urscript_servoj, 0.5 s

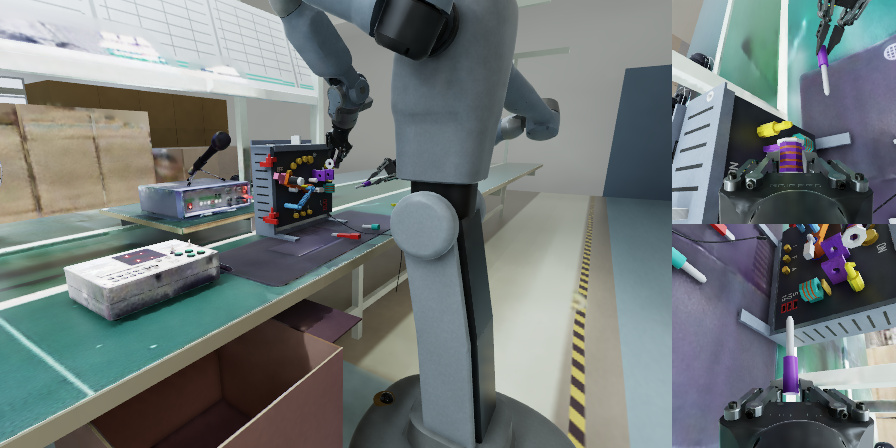R joints -98 34 57 102 -19 34 -29, 425 -382 137, 69 50 -53, 58 7 81, 18. L joints -58 -82 96 -118 -93 27 -32, 433 -165 227, 54 -48 -69, -80 -3 -60, 26. Camera -273 801 309, 57 -79 -24, -81 -59 0
servoj([-1.7152, 0.6008, 1.0027, 1.7830, -0.3305, 0.5934, -0.5109]) # right
rq_move(211) # right
servoj([-1.0040, -1.4295, 1.6726, -2.0550, -1.6169, 0.4768, -0.5611]) # left
rq_move(191) # left

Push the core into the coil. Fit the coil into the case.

servoj([-1.6364, 0.7645, 0.8728, 1.7477, -0.7492, 0.6612, 0.0154]) # right
rq_move(255) # right
servoj([-1.0061, -1.4417, 1.6786, -2.0416, -1.6167, 0.4775, -0.5596]) # left
rq_move(255) # left
